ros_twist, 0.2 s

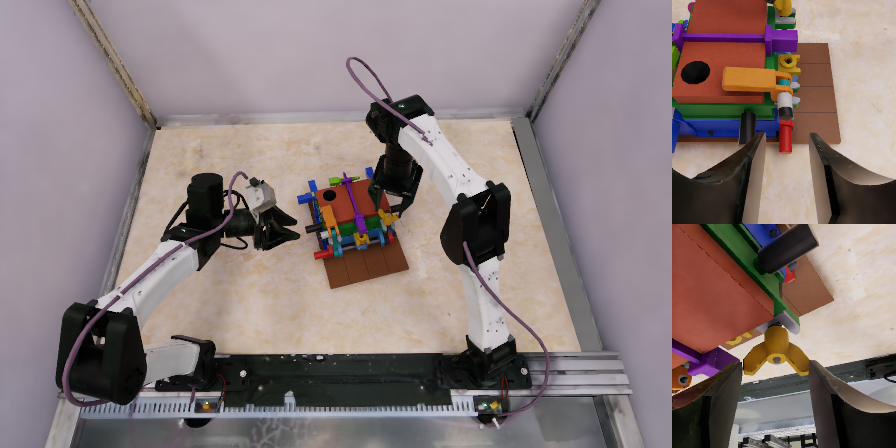R 333 -117 150, -6 -2 -100, -34 -94 4, 49. L 270 97 180, 22 -94 -25, -97 -24 6, 32. Camera -159 -17 945, 49 3 -87, 0 -100 -3

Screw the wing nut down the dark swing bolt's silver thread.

right_twist: {linear: {x: -0.003, y: -0.005, z: -0.001}, angular: {x: -0.03, y: -0.01, z: -0.65}}
right_gripper: {position: 0.007}
left_twist: {linear: {x: 0.000, y: 0.000, z: 0.000}, angular: {x: 0.00, y: 0.00, z: 0.00}}
left_gripper: {position: 0.033}
